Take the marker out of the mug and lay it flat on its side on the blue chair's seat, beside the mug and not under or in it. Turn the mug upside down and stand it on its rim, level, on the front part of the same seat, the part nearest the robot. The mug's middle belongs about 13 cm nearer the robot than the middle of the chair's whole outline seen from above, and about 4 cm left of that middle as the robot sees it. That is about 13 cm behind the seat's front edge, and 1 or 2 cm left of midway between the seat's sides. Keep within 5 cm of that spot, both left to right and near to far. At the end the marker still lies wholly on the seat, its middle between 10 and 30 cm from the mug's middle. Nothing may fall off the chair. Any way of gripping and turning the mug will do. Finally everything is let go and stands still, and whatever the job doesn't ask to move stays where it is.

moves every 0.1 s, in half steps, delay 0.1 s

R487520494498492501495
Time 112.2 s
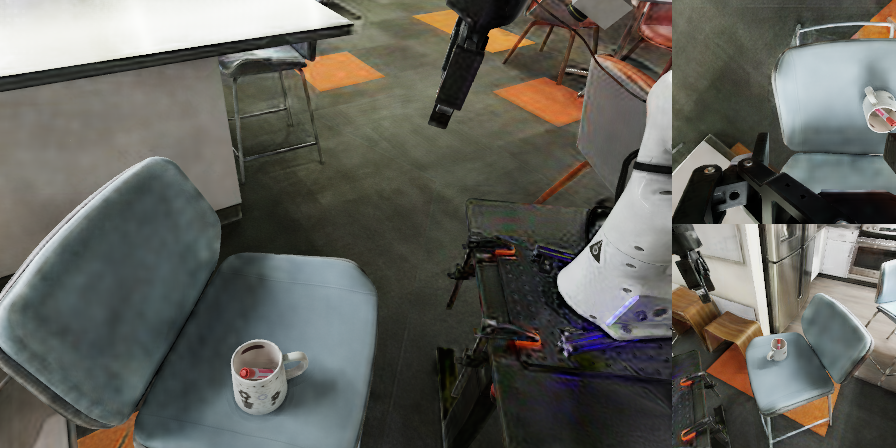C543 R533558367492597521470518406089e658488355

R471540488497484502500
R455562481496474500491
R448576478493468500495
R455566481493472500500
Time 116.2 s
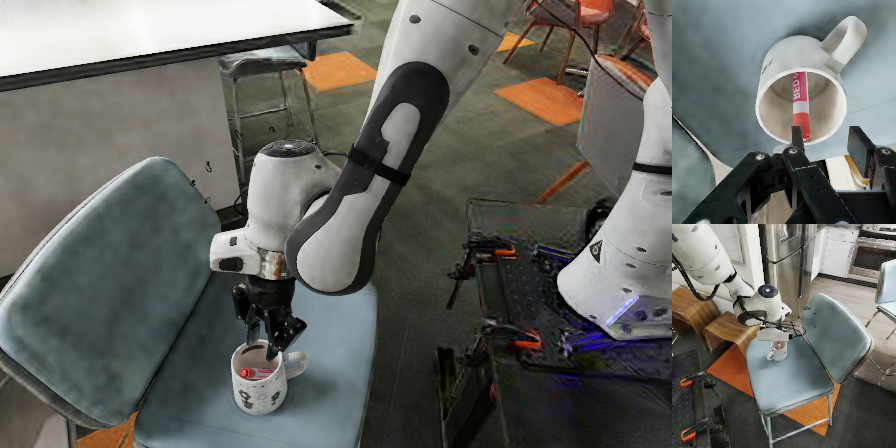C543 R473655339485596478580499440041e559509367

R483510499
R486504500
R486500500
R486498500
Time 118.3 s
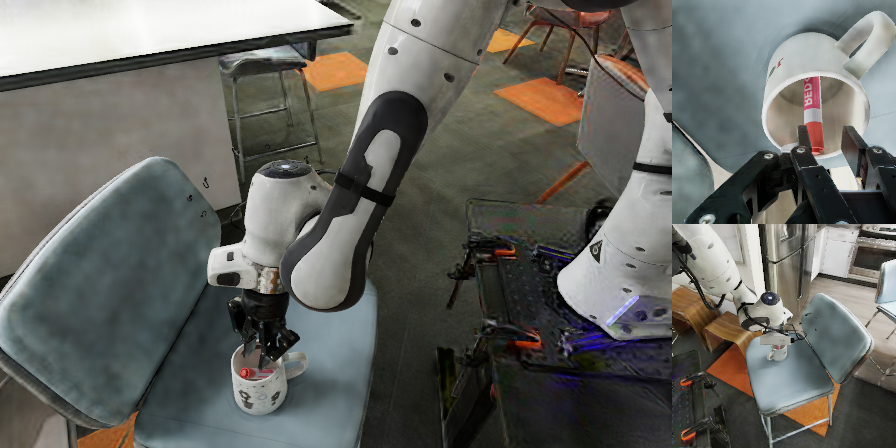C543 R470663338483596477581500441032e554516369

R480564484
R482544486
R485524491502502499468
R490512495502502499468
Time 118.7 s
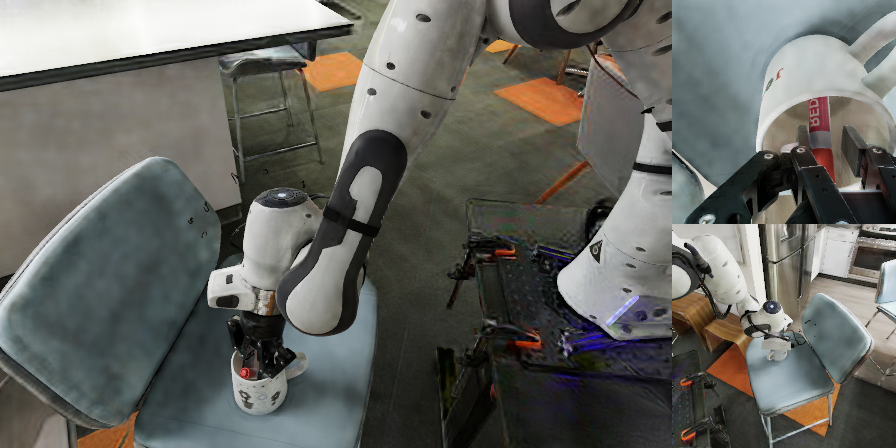C543 R468673336483596476581499441029e550524369

R492504498502502499471
R497502499503502498480
R497482499503502498483
R496462498503502498483
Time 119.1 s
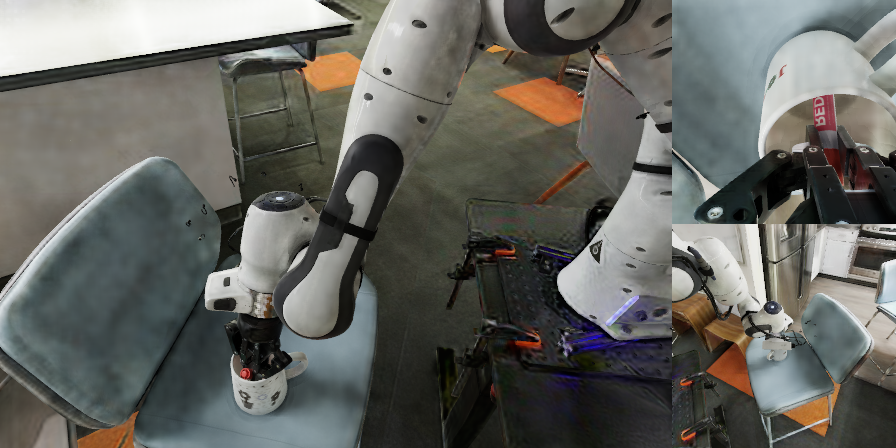C543 R467673336483596476581500441018e549525368

R497424495503502498483
R497390492
R500362493
R508350497504500495490
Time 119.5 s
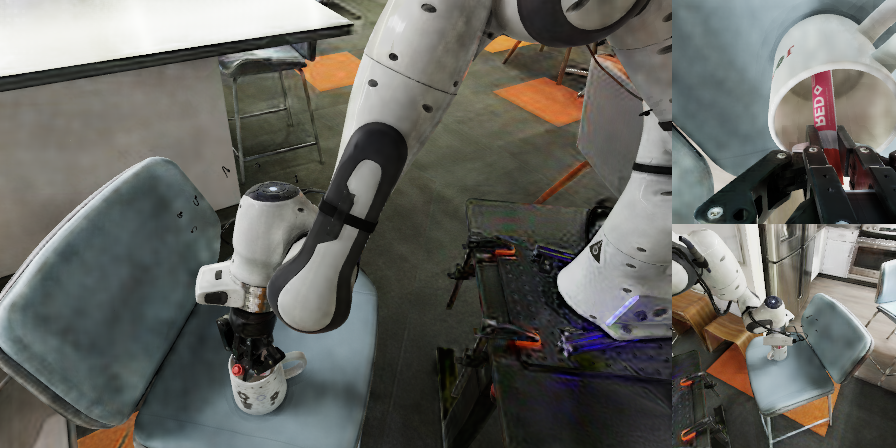C543 R464664334482595476581501441018e552520367

R515376516511496491490
R527408535519492488490
R532462562527488483490
R533504579535484480490
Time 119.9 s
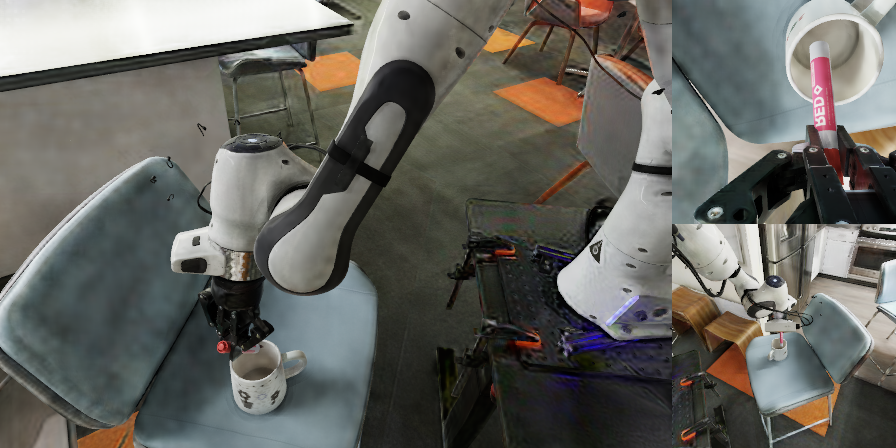C543 R462649336484597480583502444018e558511365

R528516563528488485490
R517528565528488485490
R511536566530486484490
R507534560526488486490
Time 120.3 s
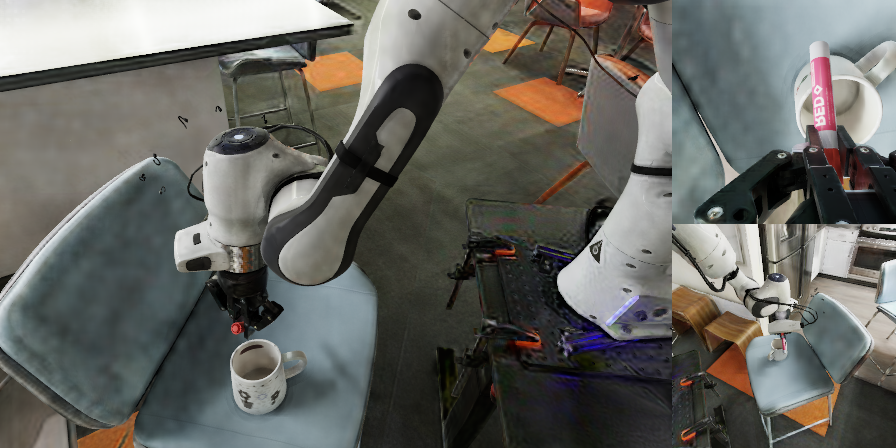C543 R466652348493600496589504454018e558511362

R503538564528486485490
R501542570530484484490
R499536562526486486490
R498538565529486486490
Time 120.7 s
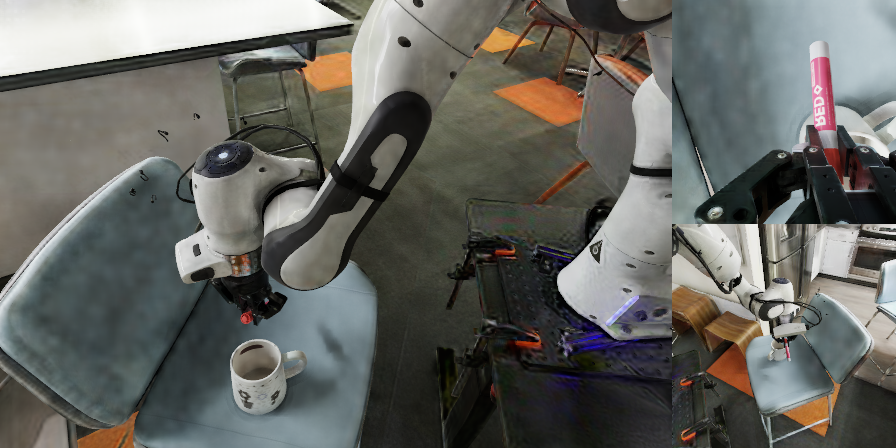C543 R467657357499600507592504462018e556514360

R498540572533484484490
R499534562529486486490
R496542561529486486490
R496550561530486488490
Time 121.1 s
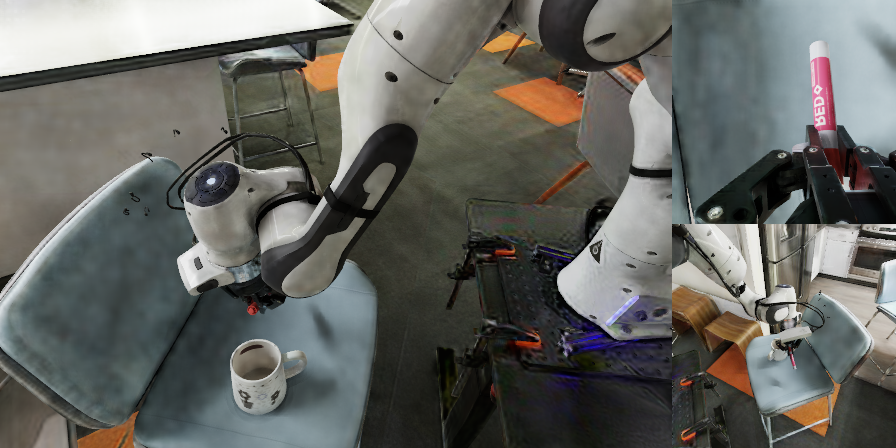C543 R467663367504598521596502472018e552520357

R497540547524490490490
R495554534519494493490
R493566523517496494490
R493552516514498496490
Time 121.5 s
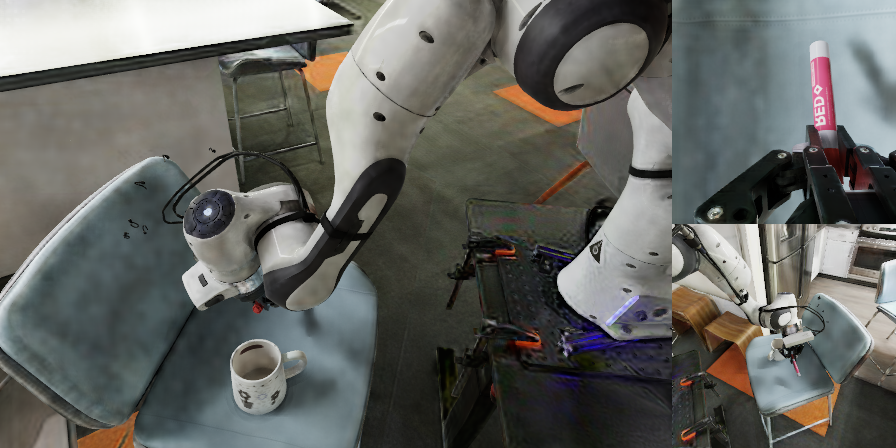C543 R468672374507595532598500479018e548528355

R493556507510500496490
R490552499508502497490
R488550496507504500490
R490544495506504501490
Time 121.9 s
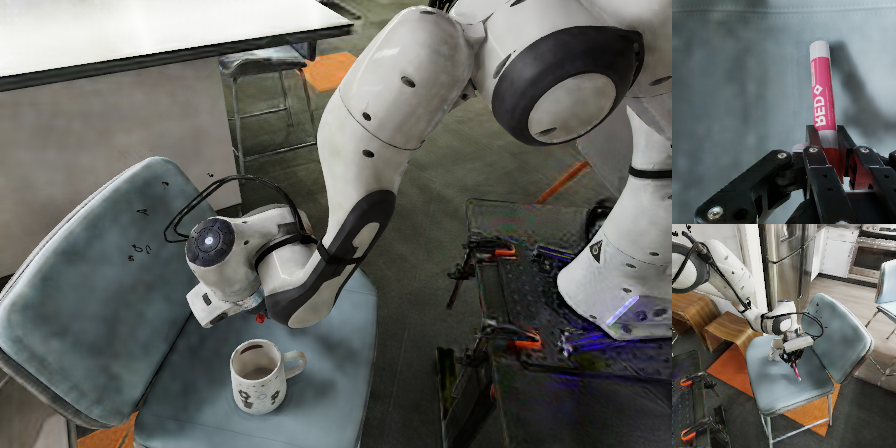C543 R468681374508594534598499481018e546536354

R491530496506504501490
R489524497
R489518497
R492520498
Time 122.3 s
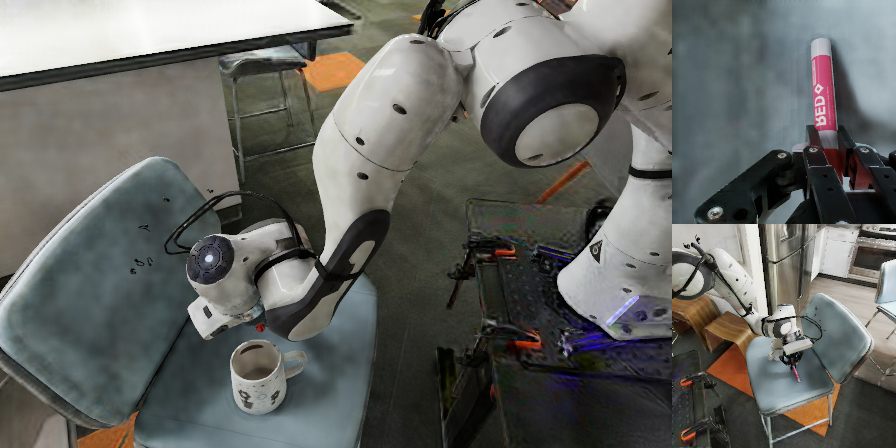C543 R467686373508593535598499481018e544540353

R493520500
R493522500
R494522499
R494522499
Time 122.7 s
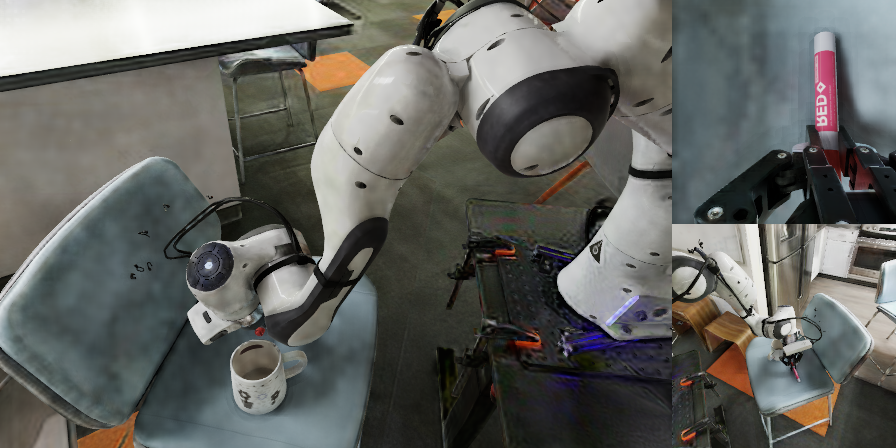C543 R467688373508593535598499481018e544543352

R496518500
R497512502
R497508502
R497504502
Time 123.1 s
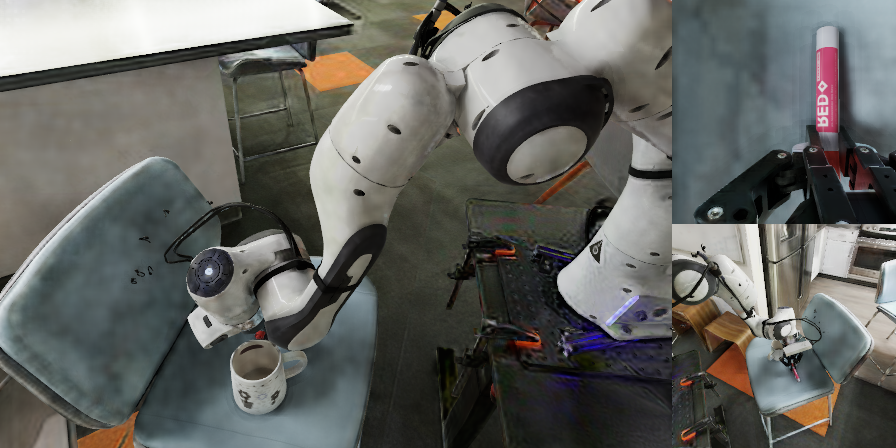C543 R467690373508593536598499481017e544544352

R497504502
R497504502
R497504502
R497504502
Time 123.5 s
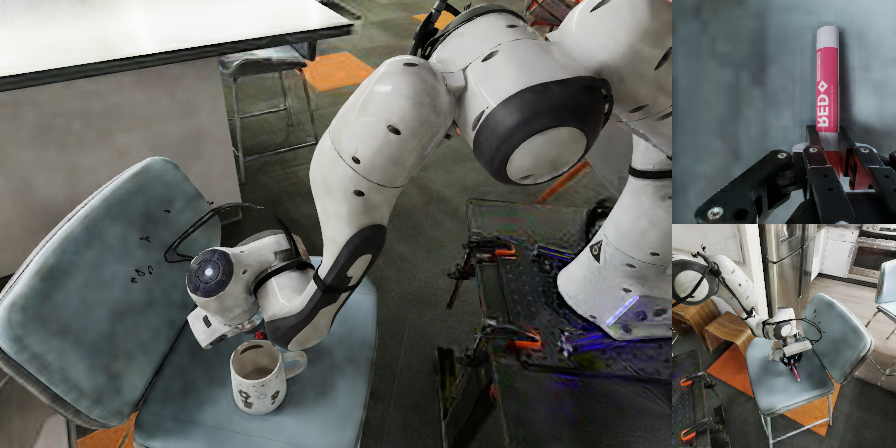C543 R466690373508593536598500480017e544545352

R498504504
R499504503
R499504503
R499502503500500500519
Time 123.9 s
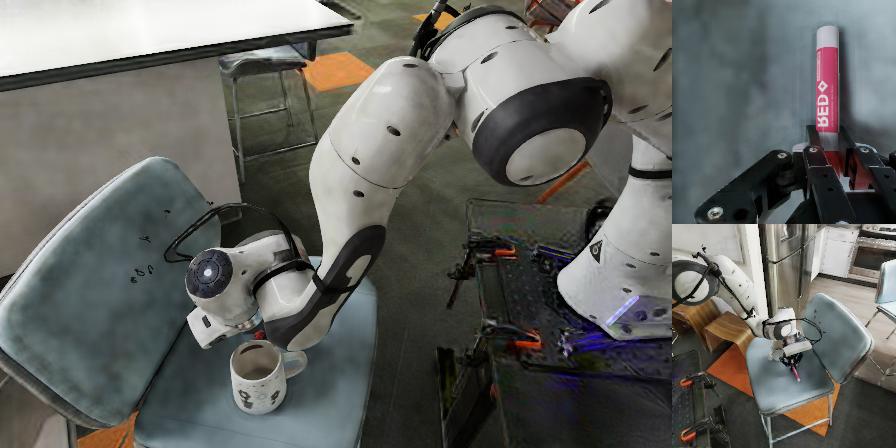C543 R466690373508593536598500479017e544545352

R499502503500500500519
R499486503500502500518
R502472503498502501511
R504454500495508503500
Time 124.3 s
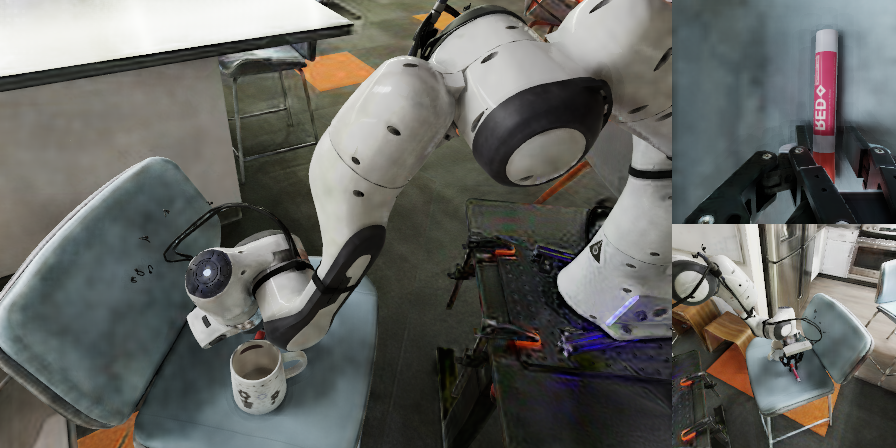C543 R466690373508593536598500479036e544544352

R510438494493514504500
R522418486488524507506
R537406477484530508505
R551400465476538510507
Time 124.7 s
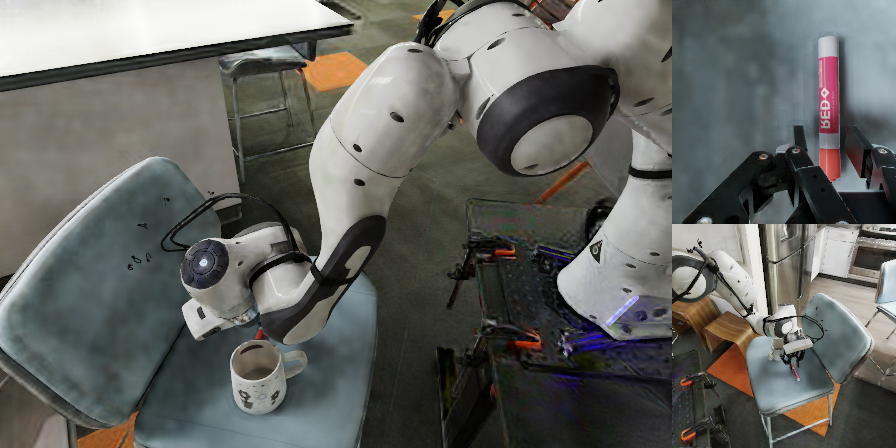C543 R465684373507594535596504471042e545539353

R561400454472544513500
R569402447469548515506
R574404444469550515500
R575414443468550513500
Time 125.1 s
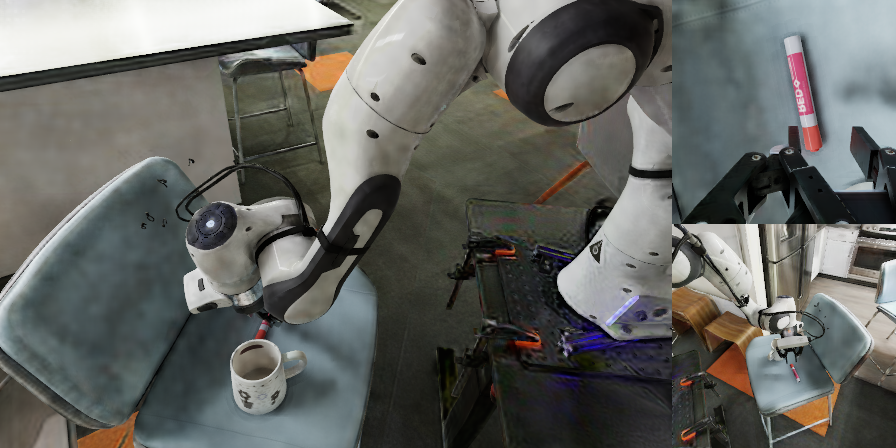C543 R469673368505597523587507451048e549527355

R576420445469552515500
R575434446469552515500
R576444448469552515500
R574458449469550515500
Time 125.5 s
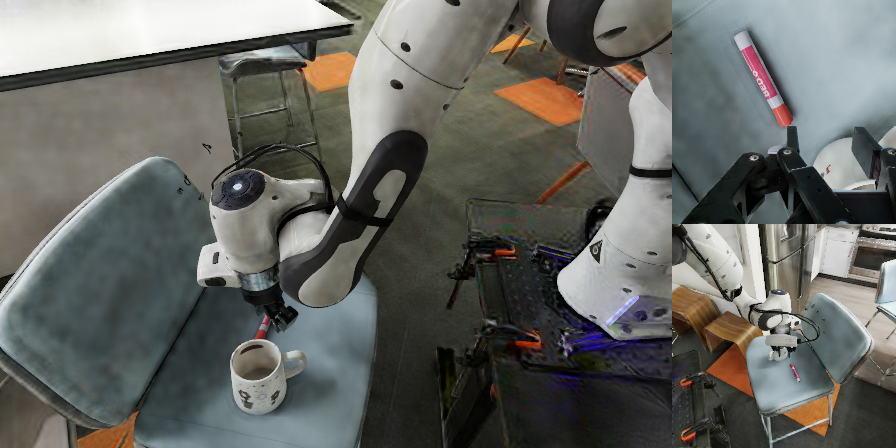C543 R475666360501600509571505430048e554517358

R573468451472550515500
R571476455474550514500
R567480460475546513500
R556480469480536510500
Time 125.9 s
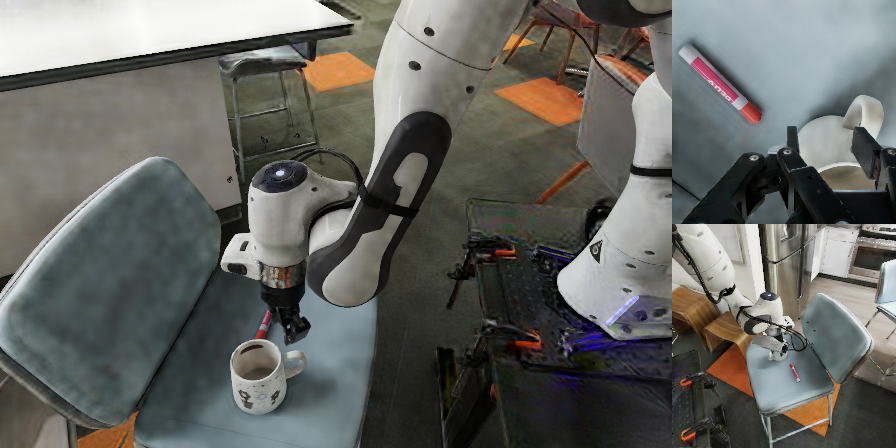C543 R481665354495600498554501416048e557512360

R549480476485530510500
R543478482486526509500
R539478483488524507500
R535476488490520506500
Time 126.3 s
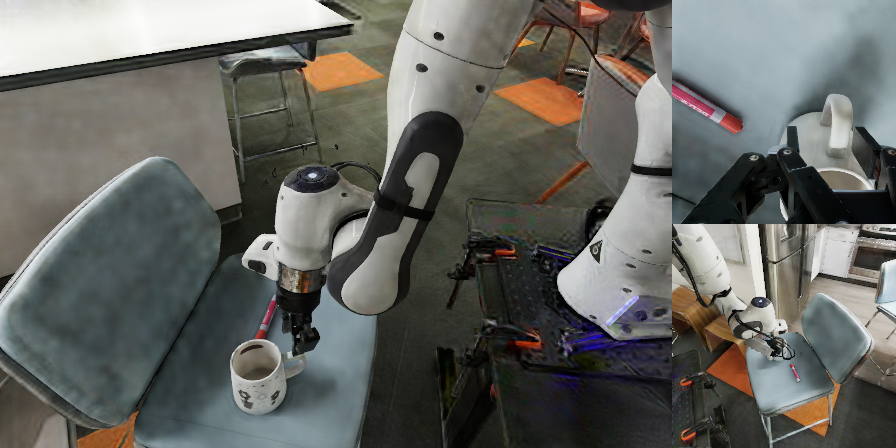C543 R485666349489599491540496408048e558511363

R534476490492518505500
R534476490492518505500
R536478489490518506500
R533478493492514505500
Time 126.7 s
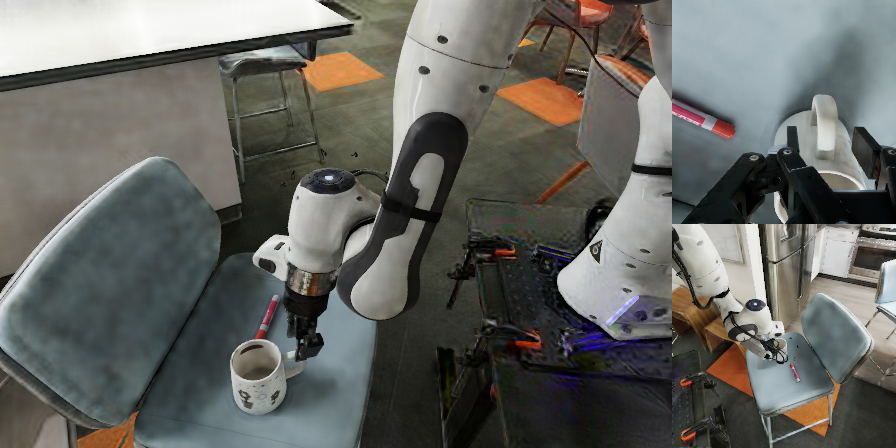C543 R487666347485598488532494406048e558511365

R531478500494510502500
R527478505498506501500
R522478505
R521478503
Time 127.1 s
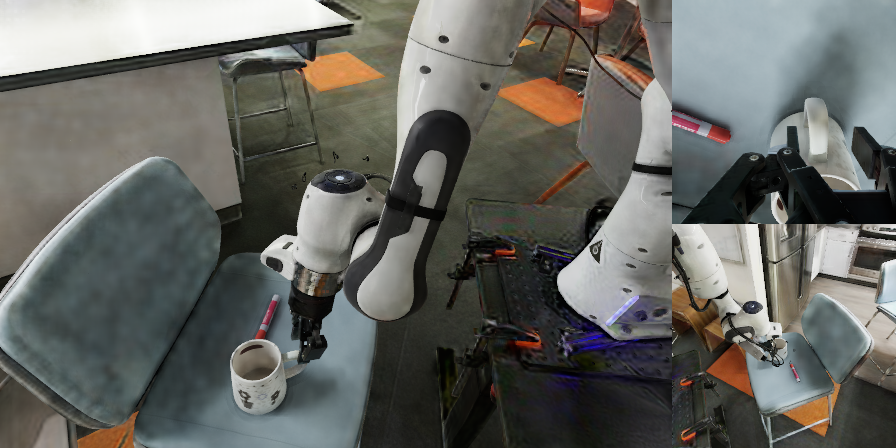C543 R488666346484598487530492405048e558510366

R521478503
R520480502
R515484502
R509490504
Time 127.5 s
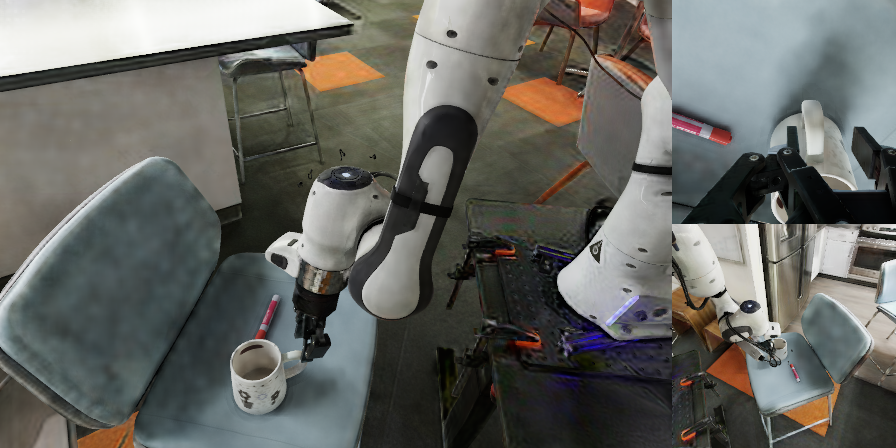C543 R490664346483598487528492404048e560509366

R502496503
hold
R497504502
R496506500
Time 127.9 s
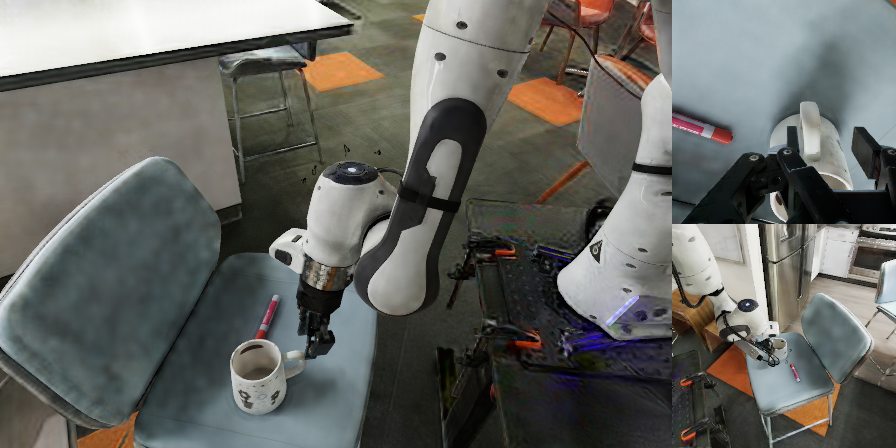C543 R491663347483598487528492404048e561507366

R497506499
R497506499
R496506498
R496506498
R496506498
R496506498
R496504498
R494504499
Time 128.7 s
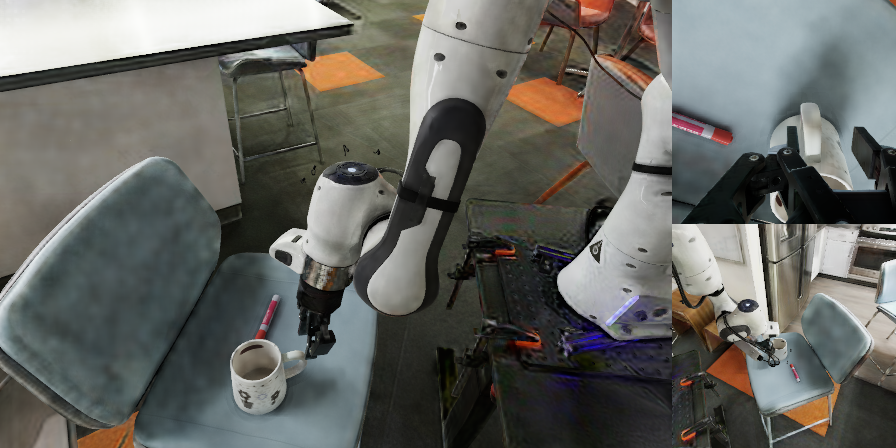C543 R491663347483598487529492404048e561507366

R496502500
hold
hold
hold
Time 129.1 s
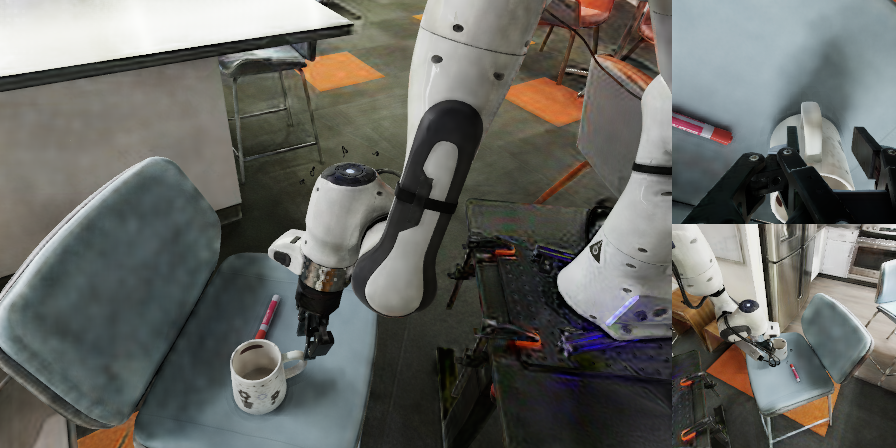C543 R491664347483598487529492404048e560508366

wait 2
R498516497
R495534496
R489558493500498500492
R484576493500498500492
R480580491500498500487
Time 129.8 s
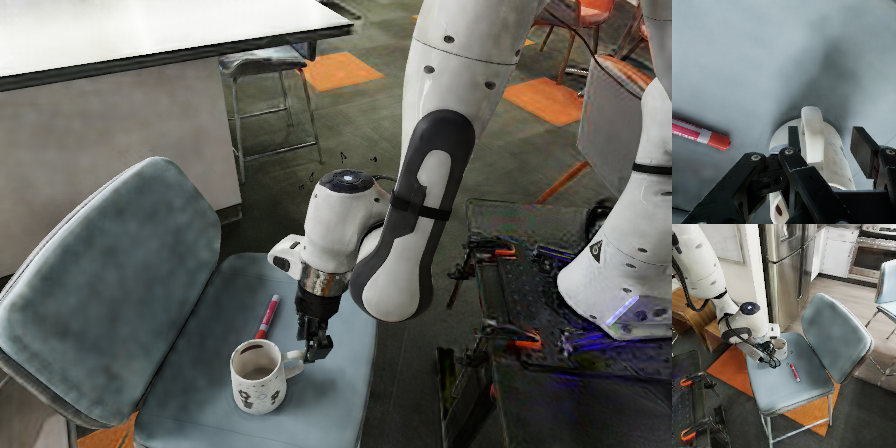C543 R490669346484598487529492405039e557512366

R480578491501498502493
R481562493501498502494
R484546493
R487528494501496502468
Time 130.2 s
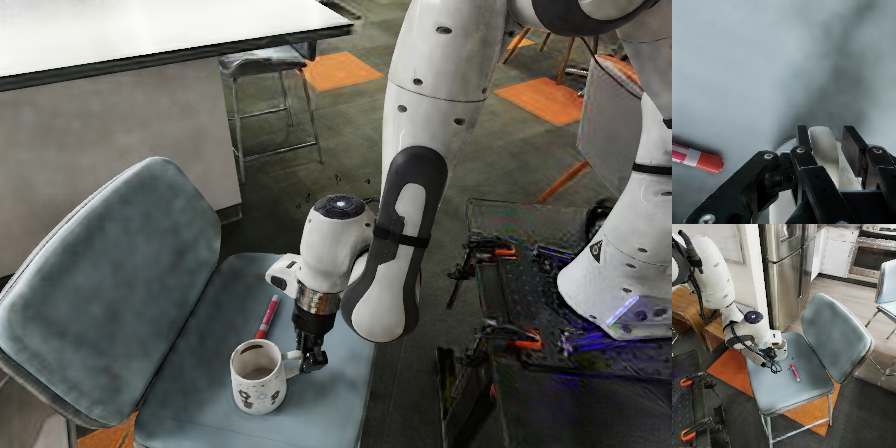C543 R489679346485598486528491404032e552520367

R490514495502496503468
R492504495502496503470
R495500496501496502480
R496484500507494496482
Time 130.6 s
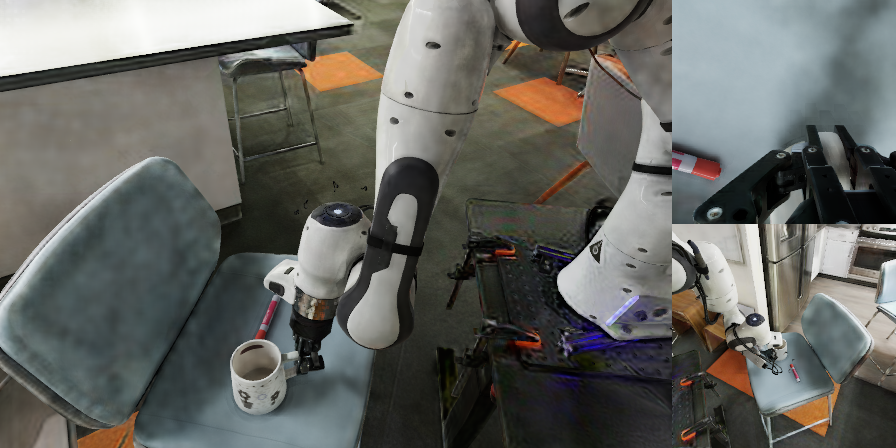C543 R488681345484598486528491404019e551522366

R496470505514490491482
R507458522523484481482
R519448538532482473490
R537444559535482469490
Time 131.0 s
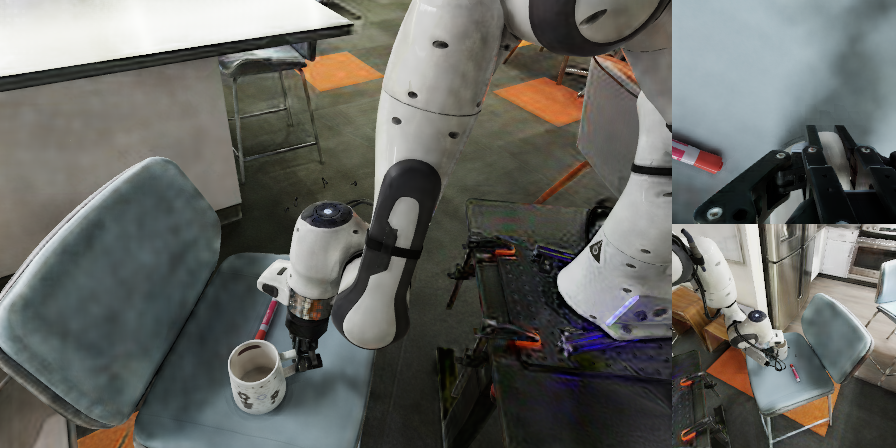C543 R487678347491599492535496407019e552520360

R557444575536484468490
R561454575531490474490
R565458584529492475490
R567458588527492476490
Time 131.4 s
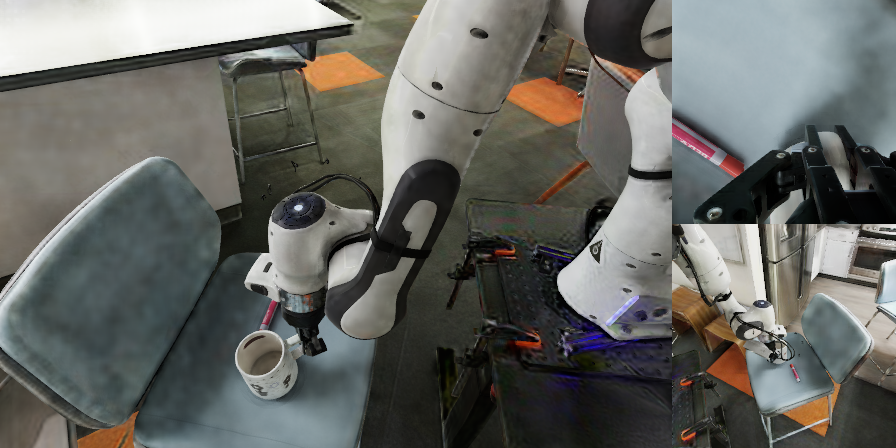C543 R492674356503600507544505411019e556515351

R569454591529492475490
R571452595530492476490
R570448596530494476490
R569448594530494476490
